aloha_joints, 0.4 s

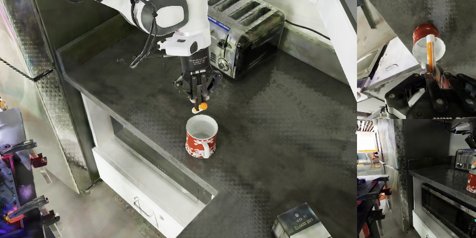R joints 24 38 -30 -93 -6 125 99, 684 -83 174, -3 -38 -93, 99 -12 2, 16. Camera 354 -712 963, 25 59 -77, 92 -39 0
[0.427, 0.667, -0.526, -1.615, -0.106, 2.184, 1.727, 0.19]

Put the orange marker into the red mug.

[0.463, 0.715, -0.586, -1.546, -0.195, 2.107, 1.766, 0.00]
